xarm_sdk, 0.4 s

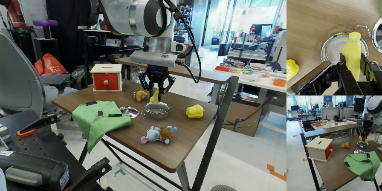R 664 14 75, -1 0 -100, -41 91 1, 28. Camera 236 -346 325, 65 65 -40, 71 -70 3
arm.set_servo_cartesian([664.0, 13.7, 75.2, 179.6, -0.2, -155.8])
arm.set_gripper_position(272)

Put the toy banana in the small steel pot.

arm.set_servo_cartesian([675.6, 9.7, 33.1, 179.7, 0.0, -155.9])
arm.set_gripper_position(1)
